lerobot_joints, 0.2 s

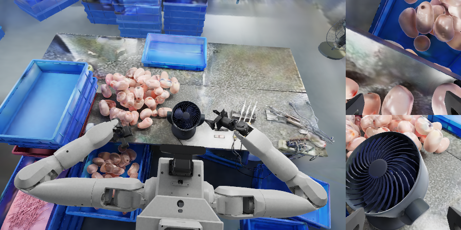R joints -20 -81 20 133 -80 -31 6, 487 -174 312, 57 70 -43, 78 -62 1, 83. L joints 28 94 -39 -132 -13 -22 75, 371 369 150, 7 0 -100, -46 89 -3, 81. Camera -94 35 1304, 50 2 -87, 7 -100 2
{"right_j1.pos": -20.0, "right_j2.pos": -81.2, "right_j3.pos": 20.0, "right_j4.pos": 133.3, "right_j5.pos": -80.3, "right_j6.pos": -31.2, "right_j7.pos": 6.2, "right_grip.pos": 92, "left_j1.pos": 27.6, "left_j2.pos": 93.9, "left_j3.pos": -38.8, "left_j4.pos": -131.7, "left_j5.pos": -13.4, "left_j6.pos": -21.9, "left_j7.pos": 74.9, "left_grip.pos": 90}

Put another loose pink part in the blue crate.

{"right_j1.pos": -20.0, "right_j2.pos": -81.2, "right_j3.pos": 20.0, "right_j4.pos": 133.3, "right_j5.pos": -80.3, "right_j6.pos": -31.2, "right_j7.pos": 6.2, "right_grip.pos": 94, "left_j1.pos": 31.5, "left_j2.pos": 82.9, "left_j3.pos": -34.9, "left_j4.pos": -125.9, "left_j5.pos": -14.5, "left_j6.pos": -20.5, "left_j7.pos": 86.6, "left_grip.pos": 92}
